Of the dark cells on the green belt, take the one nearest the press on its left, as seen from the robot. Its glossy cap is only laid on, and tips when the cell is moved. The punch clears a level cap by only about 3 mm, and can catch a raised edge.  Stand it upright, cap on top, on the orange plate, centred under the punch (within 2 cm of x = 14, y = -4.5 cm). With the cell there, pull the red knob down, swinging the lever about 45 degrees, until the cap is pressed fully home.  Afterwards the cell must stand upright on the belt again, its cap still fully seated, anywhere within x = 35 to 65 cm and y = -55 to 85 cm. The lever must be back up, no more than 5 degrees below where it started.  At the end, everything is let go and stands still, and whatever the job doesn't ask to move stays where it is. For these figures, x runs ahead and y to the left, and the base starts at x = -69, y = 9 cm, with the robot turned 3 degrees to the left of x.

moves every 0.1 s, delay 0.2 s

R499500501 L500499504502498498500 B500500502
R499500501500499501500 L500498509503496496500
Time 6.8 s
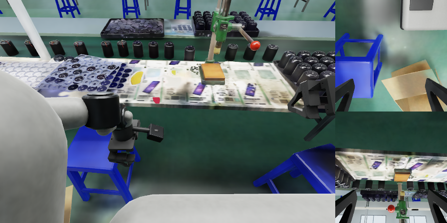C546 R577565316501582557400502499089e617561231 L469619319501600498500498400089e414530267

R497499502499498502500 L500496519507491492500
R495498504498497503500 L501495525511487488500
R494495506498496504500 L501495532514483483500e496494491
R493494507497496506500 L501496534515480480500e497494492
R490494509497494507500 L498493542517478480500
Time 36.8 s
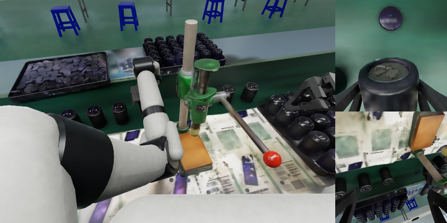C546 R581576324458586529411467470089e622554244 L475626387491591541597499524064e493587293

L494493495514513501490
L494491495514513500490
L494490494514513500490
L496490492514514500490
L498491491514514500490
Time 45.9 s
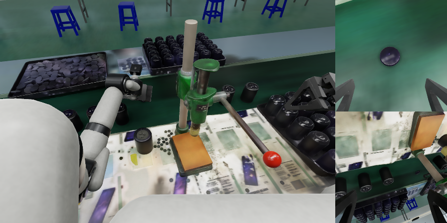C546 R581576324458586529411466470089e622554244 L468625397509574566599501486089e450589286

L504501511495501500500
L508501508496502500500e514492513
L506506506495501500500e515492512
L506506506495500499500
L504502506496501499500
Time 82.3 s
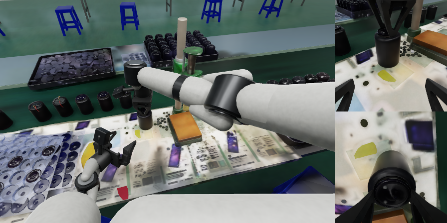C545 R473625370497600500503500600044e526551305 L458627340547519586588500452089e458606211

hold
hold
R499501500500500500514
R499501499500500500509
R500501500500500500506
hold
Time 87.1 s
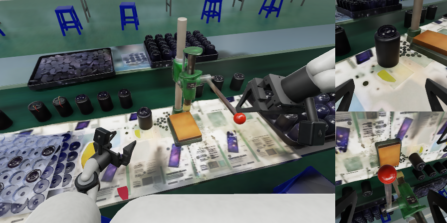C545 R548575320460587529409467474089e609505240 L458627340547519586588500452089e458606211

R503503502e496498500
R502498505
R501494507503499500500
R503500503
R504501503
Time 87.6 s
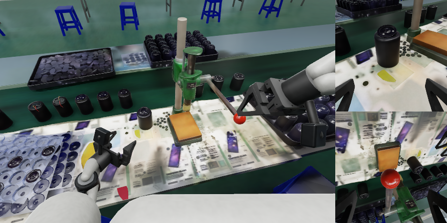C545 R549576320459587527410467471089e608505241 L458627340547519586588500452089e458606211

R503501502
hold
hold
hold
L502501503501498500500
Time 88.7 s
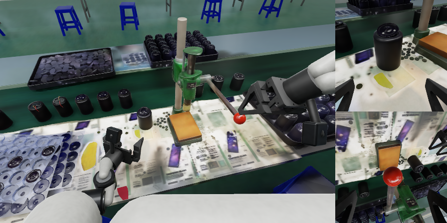C545 R550576321459587528410467471089e608505241 L464630345533519592594500466089e462608214

L511502528500481501500
L506504529500488501500
L505503529500496500500
L500502527
L500500518
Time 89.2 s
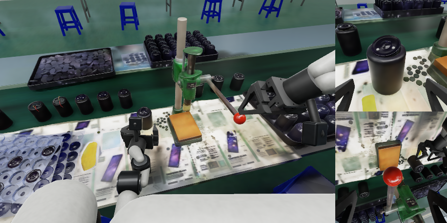C545 R550576321459587528410467471089e608505241 L473630357508518598600499492089e470612224

L500501514
L500502513
L500502513e497502514
L499500512
L500500510
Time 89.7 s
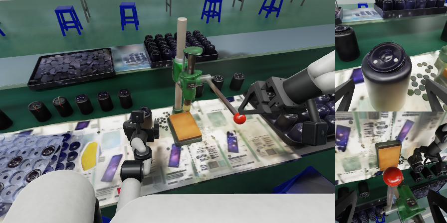C545 R550576321459587528410467471089e608505241 L473631367507518598600500493089e470613233

L500501507
L500501506
L500500507
L500500508
L499499507
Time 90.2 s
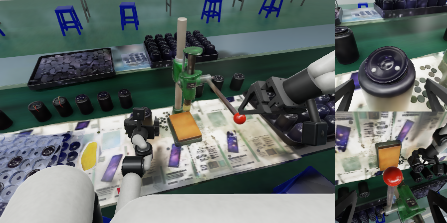C545 R550576321459587528410467471089e608505241 L473632370507519598600501493089e469613236

L499499504
L499499502
L499499502
L499499501
L499498501
L499499501
hold
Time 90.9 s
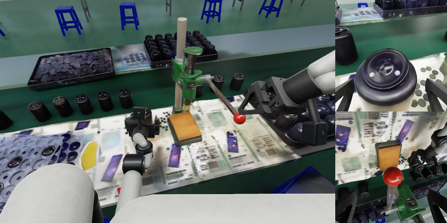C545 R550576321459587528410467471089e608505241 L473632372507519598600501493089e470613238

hold
hold
hold
L498501500501500500487
L497501500500500500487
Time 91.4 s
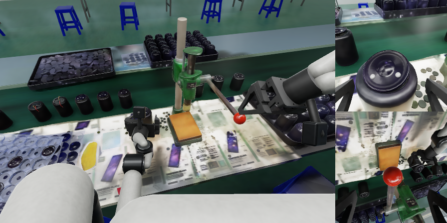C545 R550576321459587528410467471089e608505241 L473632372506519598600501493089e470613238

L498502500500500500476
L499503500499500500485
L499503500499500500492
L499502500
L499503500
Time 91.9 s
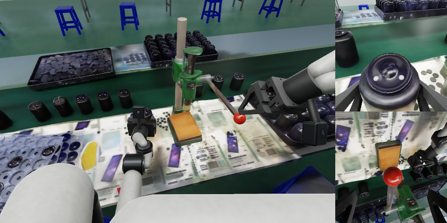C545 R550576321459587528410467471089e608505241 L473631372506517598600501494063e470613238

L500503500
L500502500500500500489
L499502500500500500489
L500502500500500500490
L500502500
L500502500
R499502500 L500498500
L500494499
R499502500 L500484499
R499503500 L502475499
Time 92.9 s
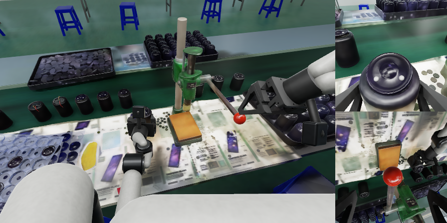C545 R550576321459587528410467471089e608505241 L473631372506518598600500494063e470613238

R498504501 L508469495501503500490
R498505501 L515471491501506500490
R497506501500500500494 L522482486501512500490
R498507502500501500494 L526495482500517500490
R498509502500501500494 L528503478499519500490
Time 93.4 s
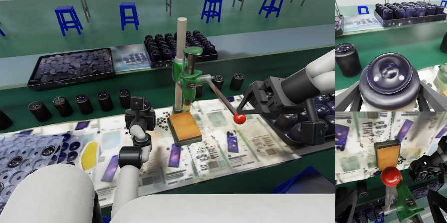C545 R549576321458587528411467470088e608505242 L474619371509518598600501490063e468613237

R497510501 L529503477499518500490
R497511501 L528501477500518501490e474495486
R496510501 L529500477500518500490e473494488
R496511502499500500495 L529499478501519500490
R496512502499500500495 L528498479501519500490
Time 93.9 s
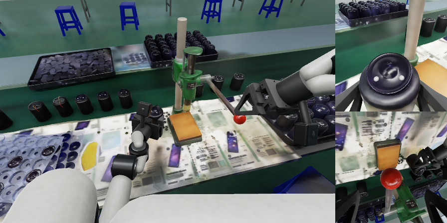C545 R547578323458586529411467470082e608506244 L487620361538520591592500462063e459611230

R497512502499501499494e497501508 L529499479501516500490
R497512501e497501507 L530498480501514500490
R496507504 L540498479501513499490e486496500
R495503507 L546498479501512500490e487496504
R498506503500500500495 L547498487501508500490
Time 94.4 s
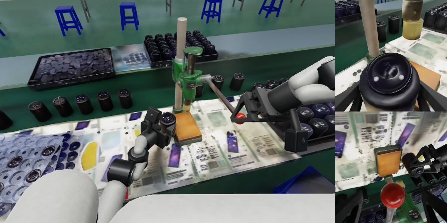C545 R546584322459587527410466471074e608507247 L500620351560520578579499439063e451609228

R499507502 L543497497502503501490
R499507502500500500495 L538497508
R498507501 L532498517e511505527
R499507501 L521498524e509504531
R499506500 L517496525
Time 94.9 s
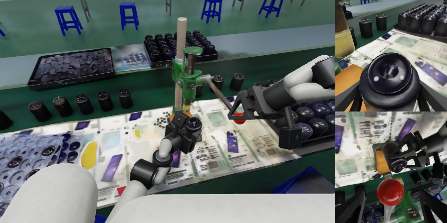C545 R544584324459587528410467470068e608507249 L522621347568519571572498431063e452609233

R500506500499501500495 L511497519
R500505500499501500495 L509497513
R500505500 L505499505
R500504499 L504497502
R501504499 L503498499
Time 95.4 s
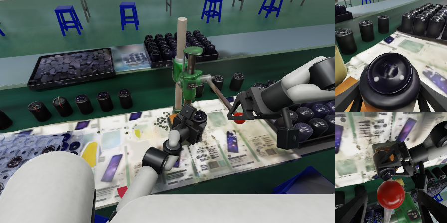C545 R544585325459587528410467470063e608507250 L528621356568519571573499431063e456610243

R500504499 L502498500
R500503500 L502498499
L502498500
L502499500
hold
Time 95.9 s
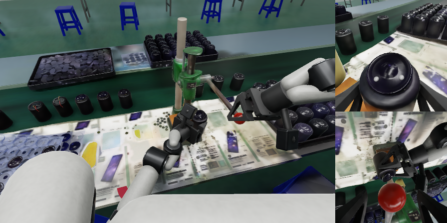C545 R544586325459587528410467470063e608508250 L528621356568519571573499431063e456610243

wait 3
L498502502
L497504503
L496505504
L496504504
L495504505
L495506504
L497506503
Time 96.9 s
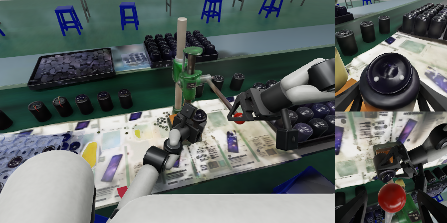C545 R544586325459587528410467470063e608508250 L528621358567518572573500432063e456610244

L498506501
L498506500
L498506499
L498506499
L498506499
L499506499
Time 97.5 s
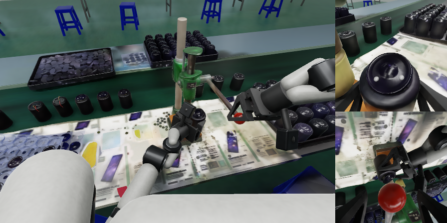C545 R544586325459587528410467470063e608508250 L527621359567518572573501432063e456610245

L499505499
L499505499
L499503499
L500502500
L500502500
L500502500
L500502500
hold
L500502500
L500502500
L500502500
L500502500
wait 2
L491502504
L484502507
L481502508
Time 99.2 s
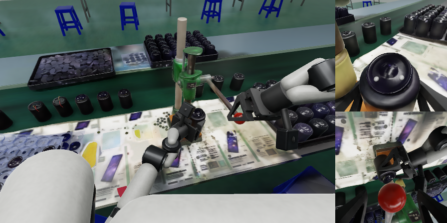C545 R544586325459587528410467470063e608508250 L527621359568517572573500431063e456610245

L491502503
L494502501
L493502502
L491502503
L493502502
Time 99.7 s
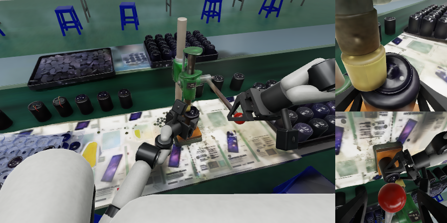C545 R544586325459587528410467470063e608508250 L521621362567517572573500432063e455610246

L494502501
L494502501
L494502502
L495502501
L496502501
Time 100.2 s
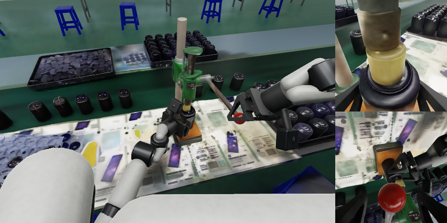C545 R544586325459587528410467470063e608508250 L518621364567517572573500432063e453609246

L498502499
L499502499
L500502499
L500502499
L500502499
L500502499
L500502499
L500502499
hold
R500501498500500500478 L500501497
R501502497500500500478 L501502495
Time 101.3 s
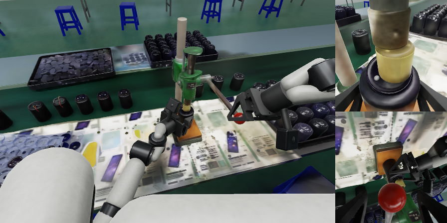C545 R544586325459587528410467470063e608508250 L517621364567517572573500432063e453609246

R500502497500500500469 L501502496
R498501497500499500483 L501502498
R498500498500499500490 L501502498
R498500498500499500491 L501502498
R498500498500499500491 L501501498
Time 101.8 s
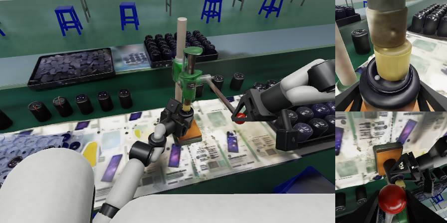C545 R544586325459587528410467471032e608508250 L516621364567517572573501431063e452609246

R498505498501499501490 L501502499
R498510499
R499524501503500501490
R498533502504500502490
R497539506505500502490
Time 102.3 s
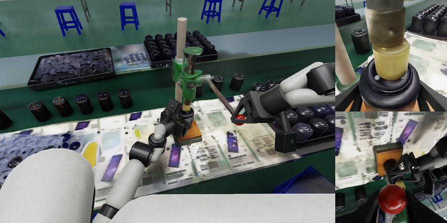C545 R544589325458586529411467470032e609509251 L516621363567517572573501431063e452609246

R497539508505500501490
R498534508504501501490
R497532511503501502490
R496534515503501502490
R497532515503501502490
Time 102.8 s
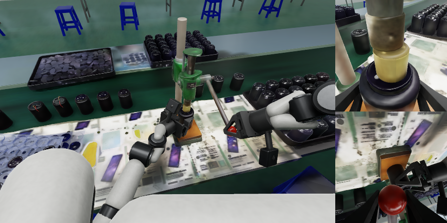C545 R543605328457583536411469466032e610516257 L516621363567517572573501431063e452609246

R496529516504501502490
R496526517504501502490
R496525517503501502490e500527515
R497519514e501523510
R498515512502501501490
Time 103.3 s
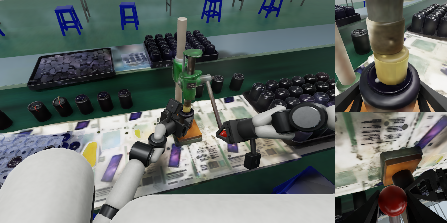C545 R541618335456579542412469464032e610525265 L516621363567517572573501431063e452609246

R497512510
R498511510502500501490
R498509509
R499508508
R499507507
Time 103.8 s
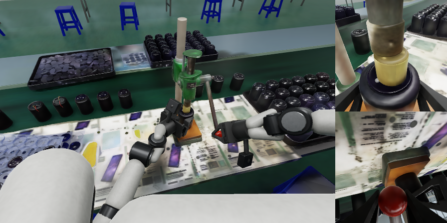C545 R540624339455578544412470463032e610532269 L516621363567517572573501431063e452609246

R499506507501501501490
R499506507
R499506507
R499505506
R500504504
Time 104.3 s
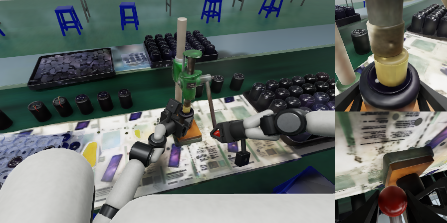C545 R540626341455577545412470463032e609534271 L516622363567517572573501431063e452609246

R500503503
R500503503
R500503503
R500503503
R500503503
R500502503
R500502503
R501499498
R503495494
R504482484497500500490
R507473474494500499490
R508461471493500498490 L500499500
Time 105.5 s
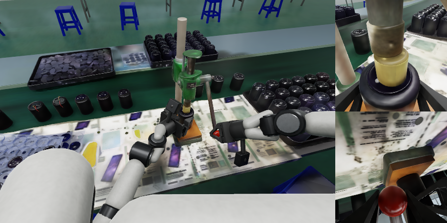C545 R540625340454577545412469464032e609533270 L516622363567517572573500431063e452609246

R508456471494499497490 L500497500
R507450476494498497490 L496494499
R506448480494499497490 L493492499
R504451486494499497490 L483491498
R502455490495499497490 L474490499
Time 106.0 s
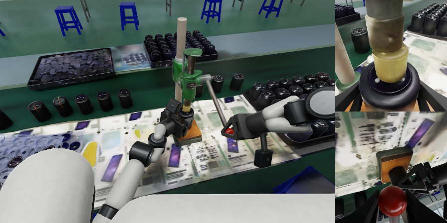C545 R543605328456583535411466469032e611518258 L516621363567518572573500432063e452609245

R501468494497499497490 L466490499
R501479496 L464487499
R500491498500499499536 L462484508
R500496498500499499536 L464481516503502500490
R500498498500499499540 L473482530503495500490e494497520
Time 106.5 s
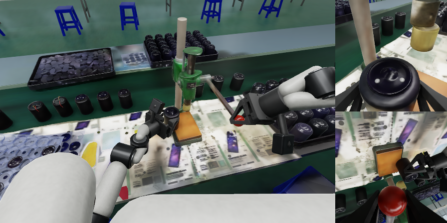C545 R544589325458586529411466471035e609510251 L500621362566520572574499433063e447608242

R500497498500499499532 L479481542504487500490e505501527
R501494497500499500520 L484482552504483499490
R502492497500499500509 L485481559505483499490
R503488496 L483480564505483500490
R502485495 L484478564506483500490
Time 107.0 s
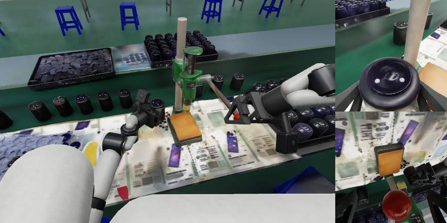C545 R545588324459587528410467471089e609509249 L486622378553522582584498446063e447607251

R504482494 L486476563506483500490
R505482492 L486475562506483500490
R506482491 L489479551506485499490
R507483490 L489483542507487500490
R507486490 L494500530506493500490
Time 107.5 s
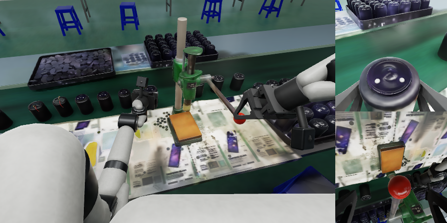C545 R550582323460587529410468472089e609506244 L477625405526524593596499473063e459603272

R507488491 L496510525505498500490
R505491492 L498512516504500500490
R503492493 L501508512505501500490
R500495494 L505497510506501500490
R499496495 L505496509504501500490
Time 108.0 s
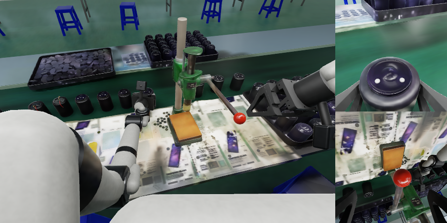C545 R555576319459587528410467472089e608504238 L473637414517523596599500483063e466596285

R497497496 L504497506
R496498497 L503501505
R495498498 L502500503
R495498497 L502500502
R495498497 L503500501
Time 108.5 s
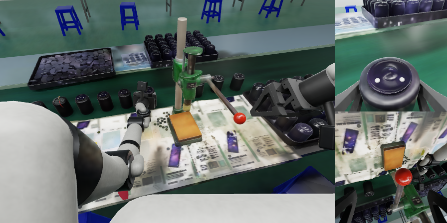C545 R556575319459587529410467472089e608504236 L474636416517517597599501483063e468591291

R496499498 L503500501
L502500501
hold
hold
hold
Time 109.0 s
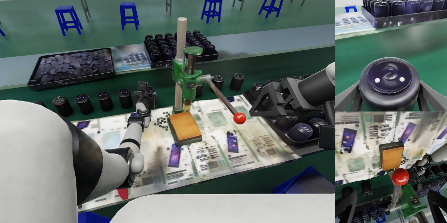C545 R555575318459586528410467471089e608504236 L474636417517517597598501483063e468590292

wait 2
L502500500500501500528
L501500500500501500528
L502498501501501500521
L501491505
L500489506
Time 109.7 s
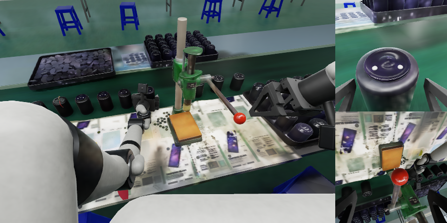C545 R555575318459586528410467470089e608504236 L474640415517520597598500482087e468591291

L500491504
L501496502
L500498495
L499498489
L495497473
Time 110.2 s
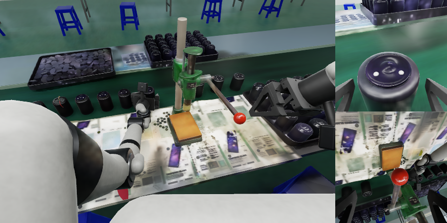C545 R555575318458586528410467470089e608504236 L474637416518518597598501482089e467592290

L487501460497498500500
L486501453497498500500
L488495456497498501500
L493496467
L496498479
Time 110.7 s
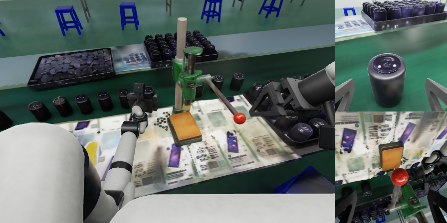C545 R555575318458586528410467470089e608504236 L472630403519517597598501481089e462604272

L498503490
L499506494
L500506498
L499505498
L500505498
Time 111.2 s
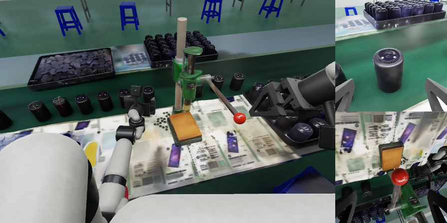C545 R555575318458586528410467470089e608504236 L471627396518518597598502481089e459607263

L500505498
L500503499
L499502499
hold
hold
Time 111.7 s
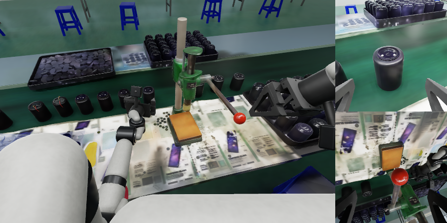C545 R555575318458586528410467470089e608504236 L471628396518518597598501482089e459607263

hold
hold
hold
hold
hold
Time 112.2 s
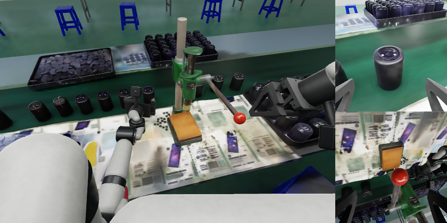C545 R555575318458586528410467470089e608504236 L471628396517519597598501482089e459607263

hold
hold
hold
hold
hold
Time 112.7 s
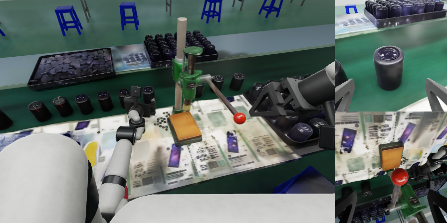C545 R555575318458586528410467470089e608504236 L471628396517519597598501482089e459607263

hold
hold
hold
hold
hold
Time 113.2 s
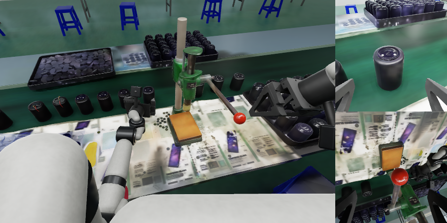C545 R555575318458586528410467470089e608504236 L471628396517519597598501482089e459607263

done
